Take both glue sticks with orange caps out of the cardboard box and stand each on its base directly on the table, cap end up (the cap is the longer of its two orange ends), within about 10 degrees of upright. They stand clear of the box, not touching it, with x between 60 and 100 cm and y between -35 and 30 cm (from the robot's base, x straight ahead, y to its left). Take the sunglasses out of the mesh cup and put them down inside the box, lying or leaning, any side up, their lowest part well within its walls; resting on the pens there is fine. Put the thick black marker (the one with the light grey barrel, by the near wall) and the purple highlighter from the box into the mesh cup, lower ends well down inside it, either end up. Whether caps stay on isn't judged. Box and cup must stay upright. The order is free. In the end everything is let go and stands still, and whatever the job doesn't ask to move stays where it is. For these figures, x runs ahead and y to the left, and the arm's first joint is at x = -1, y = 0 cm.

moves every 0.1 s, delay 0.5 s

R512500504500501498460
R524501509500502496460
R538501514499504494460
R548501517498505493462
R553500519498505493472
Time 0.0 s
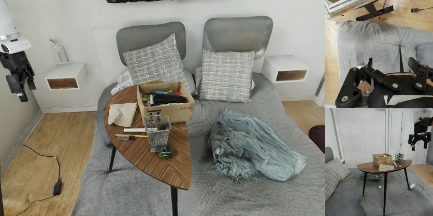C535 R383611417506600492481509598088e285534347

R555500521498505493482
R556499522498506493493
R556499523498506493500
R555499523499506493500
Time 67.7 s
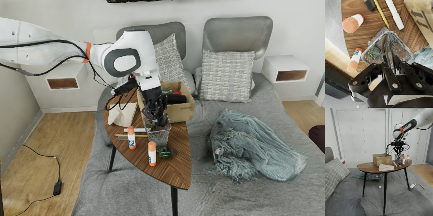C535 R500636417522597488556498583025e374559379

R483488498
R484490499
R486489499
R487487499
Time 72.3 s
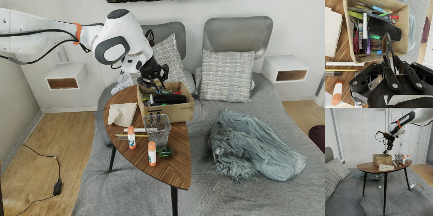C535 R501622454538589526590458510024e370557383

R517512537513517498490
R517510534512516498490
R515514528511514498490
R514516521509512498490
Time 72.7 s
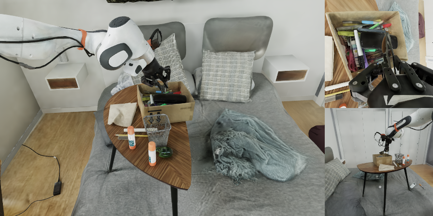C535 R504625462542586530590458494024e372561387

R512516515508511498490
R510513512507509499490
R508510510506508499490
R506507508504506499490
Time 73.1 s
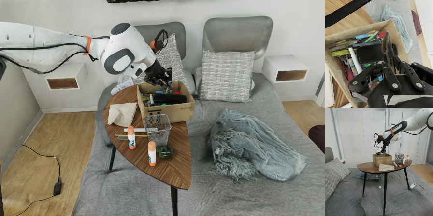C535 R507629471547582533588459477024e374568392

R505506506503505499490
R503508504503505499490
R503510503503505499490
R502512502502505499490
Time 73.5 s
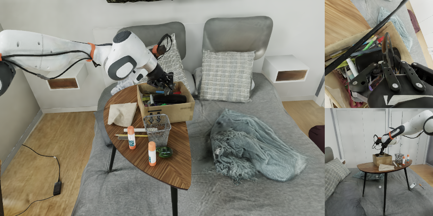C535 R510635475550579534586460467024e376574395

R501510502501504499490
R500508501501503500490
R499507501501503500517
R499506501501503500518
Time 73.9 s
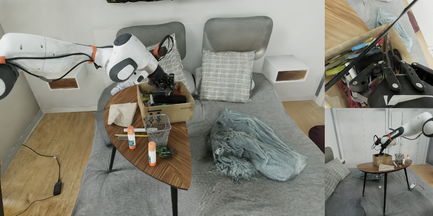C535 R511636477551578535585460464024e377576396

R499506501501503500518
R499505501501503500509
R499501502
R499499502
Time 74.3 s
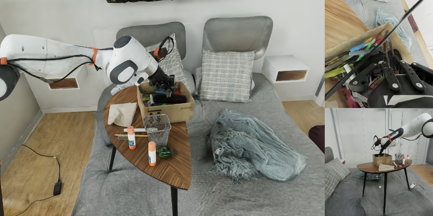C535 R512637477552578535584460463023e377576396

R499498501
hold
R499499498
R499499498
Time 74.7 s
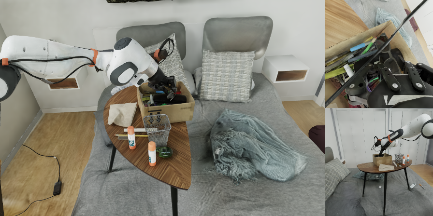C535 R512639477553578534583460462041e377577397

hold
hold
hold
hold
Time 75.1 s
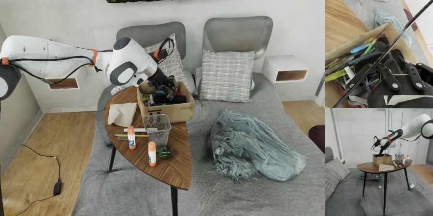C535 R512639477553577534583460461041e377577397

hold
hold
hold
hold
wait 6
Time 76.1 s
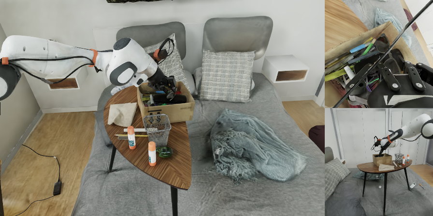C535 R512639477553577534583460460041e377577397

hold
R497493499
R494486497
R486476491500497502483
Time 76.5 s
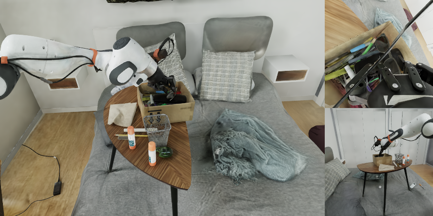C535 R512639477553577534583460460041e376576397

R478468486500494505483
R473475481501489510487
R469486476501484514500
R470497474500481517500
R472505474500480517500
R474508477501479517500
R476509479502479517500
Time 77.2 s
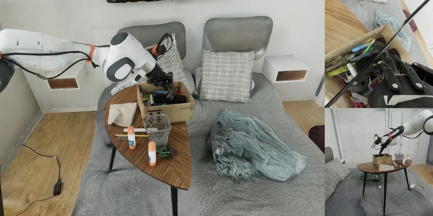C535 R509633475552578536584462462025e375571394

R484506486502485512500
R489503488502486510500
R492502490502487510500
R493503491502487510500
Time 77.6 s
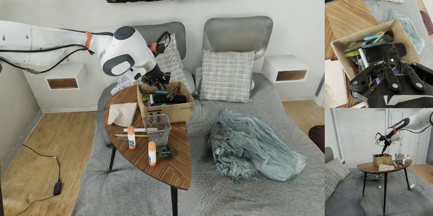C535 R501631468533584543594476476023e375564386

R500502493503491507500
R504504493503492506500
R504505494503493506500
R504505494502492506500
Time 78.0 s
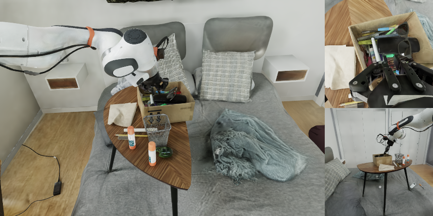C535 R494633463514587547599489491023e377564381

R504504493503492506500
R505504493503492506500
R506504493503493505500
R508503494503496504500
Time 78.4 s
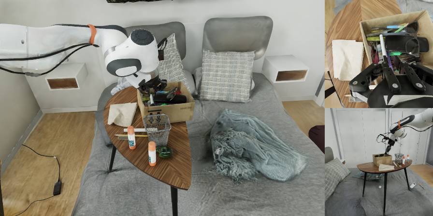C535 R490633461503587548600496500023e379565379

R509503496502497502500
R509502497
R509502497
R509502497
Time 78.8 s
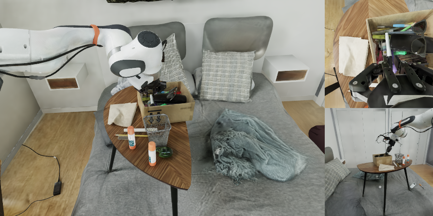C535 R488634459495587549600502507023e381568378

R509502496
R510501497
R511496497
R510491499
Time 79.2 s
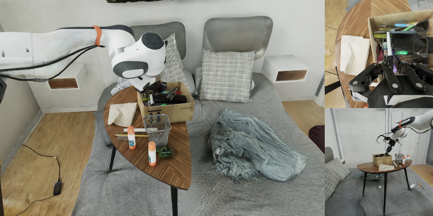C535 R488634459492587549600504509023e383571378

R507488500
R503489501
R500493501
R499498500
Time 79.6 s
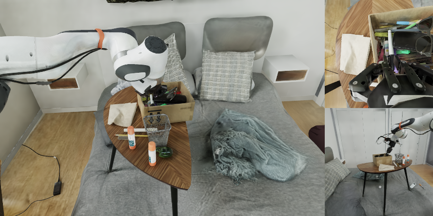C535 R488638458489586549599507510023e384574378

R498501499
R498502499
R498502499
R498502499
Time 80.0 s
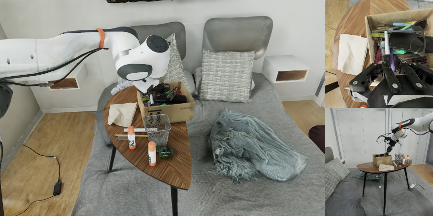C535 R491635458491586551599505510023e385576378

R498502499
R498502499
R498502499
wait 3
R500498499
R500498499
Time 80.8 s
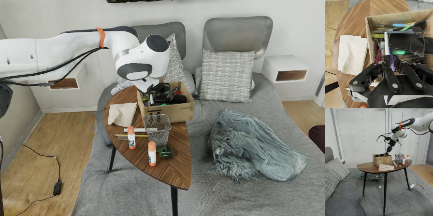C535 R490635458491586551599505510023e385576378

R500504505502500500500
R501511510505499500500
R501519516507498500500
R501523521509497499500
R503524522510497499500
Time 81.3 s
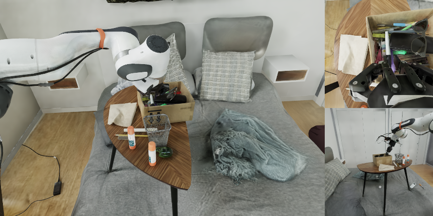C535 R490635458490586550599505511023e385575378

R504521519510497499500
R505517514508498500500
R506514510507499500500
R507511508506500499500
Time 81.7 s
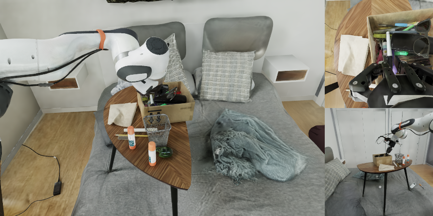C535 R489638460489585552599505512023e385576378

R508510508506500499500
R508510508506500499500
R509510509505500499500
R510512509505500499500
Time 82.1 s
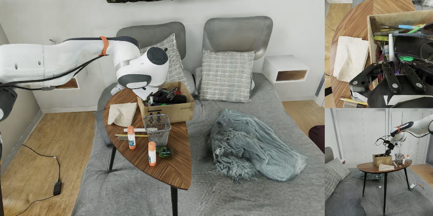C535 R488644464488583554599505514023e386578379

R510512509505500499500
R510512509505500499500
R510512509505500499500
R510512509505500499500
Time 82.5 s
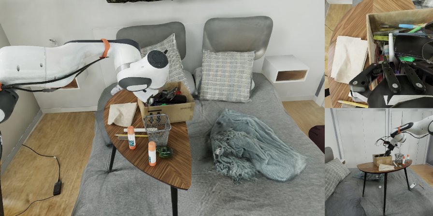C535 R488645464488582555599505514023e386578379

R509512507504500499500
R507511506503499500500
R505509505
R503507503
R501504502
hold
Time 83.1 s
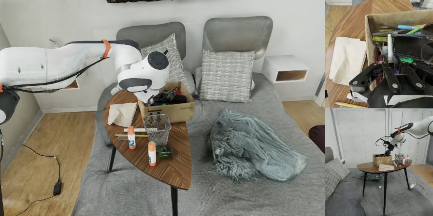C535 R489646465489582557599504514023e386579379

R497499500
R496498499
R496498499
R496498499
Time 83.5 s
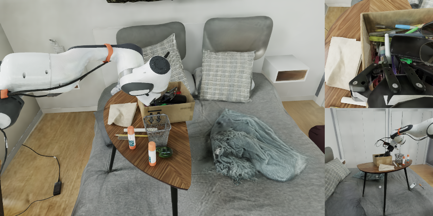C535 R491648466489580559599503514023e388583380

R496498499
R497498499
R497498499
R498498499
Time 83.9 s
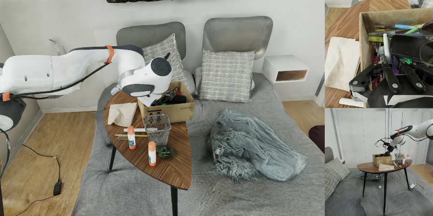C535 R491649467489580559599503515023e388585380

R499498499
R499498498
R499498499499501500480
R499498498499501500480
R500498499499501499484
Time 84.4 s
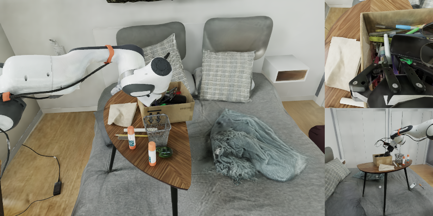C535 R491649467488580559599504515023e388585380

R501498498500501499488
R502499498500501499488
R502500498500501499488
R503500498
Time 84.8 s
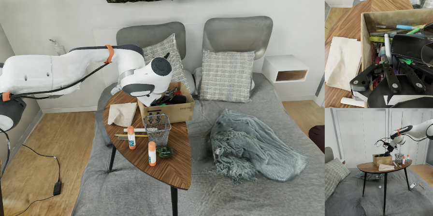C535 R490649467487580559599504516015e388585380

R503500499
R503500500
R503500501
R502494500499500499490
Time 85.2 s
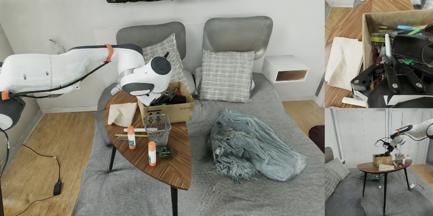C535 R490648467487580558599504516015e388584380

R501489500498498498490
R497472494493494493490
R493459488488489489490
R488450482484486487490
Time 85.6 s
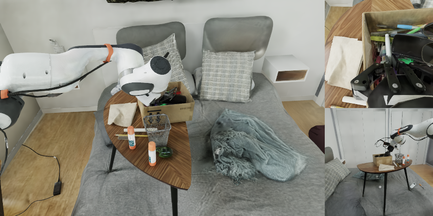C535 R490649466488580558599504515015e388583380

R484447478481484487490
R482451474479483487490
R482456472478483487490
R486473478483487491490
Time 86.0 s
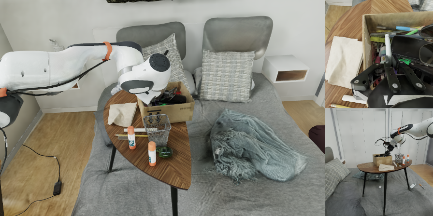C535 R490645466490582557599501517015e387581380

R490488485489491496490
R493500490493495499490
R497507493495496500490
R498508495495497500490
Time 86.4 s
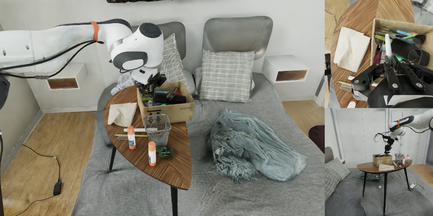C535 R487627460496591540594489533015e381571381

R498505497496497500490
R498502499497498500490
hold
hold
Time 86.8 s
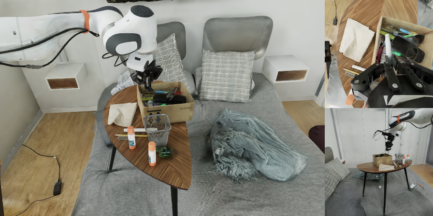C535 R485622457498594535592488538015e378566381

R502499501
R503499501
R503499501
R503500501
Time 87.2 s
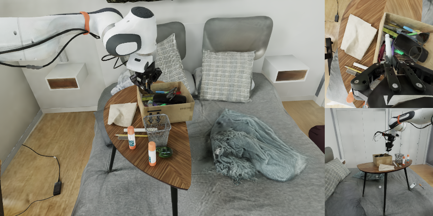C535 R485624456497595531591489541015e378566382

R503501502
R502502502
R501502502
hold
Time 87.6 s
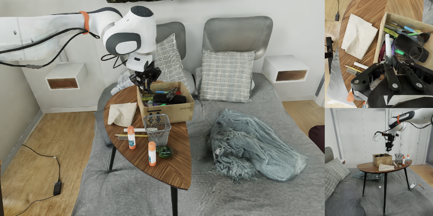C535 R484623456497595530591490541015e378566382

hold
hold
hold
hold
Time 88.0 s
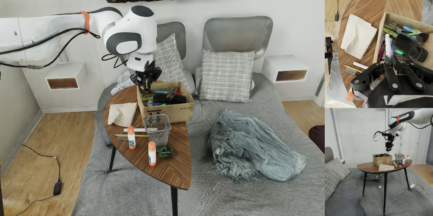C535 R485624456497595531591489541015e379567382

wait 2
R502498494497498498490
R504496488494495496490
R508492480490491492490
R510489474486487490490
R511487470484485489490
R511486468483484488490
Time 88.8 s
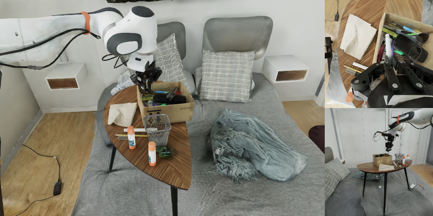C535 R485624456497595531590489541015e379567382

R511486466483484488490
R511486463482484488490
R511487460482484488490
R511489458482483488490
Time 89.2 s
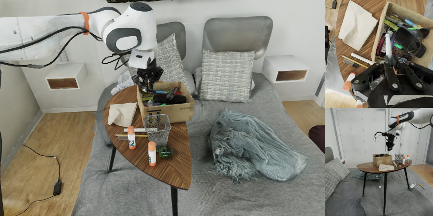C535 R488622451503598521586487549015e378567383

R512493455483483488490
R512495452483483488490
R506498463488487491490
R504499463488487492490
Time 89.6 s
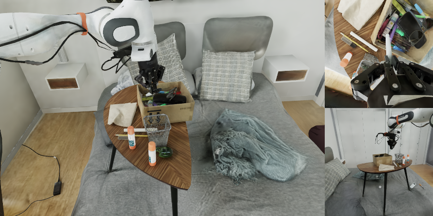C535 R493619442513599505576487564015e377566384

R504499461488486492490
R503500467489487493490
R501508467490488493490
R500516467490487493490
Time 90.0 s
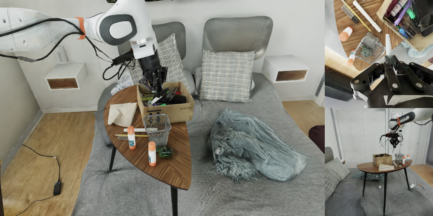C535 R500616429526596490565490576015e374561383

R494530477493490495490
R487541487496492497490
R481547497498495499490
R480545501500496499490
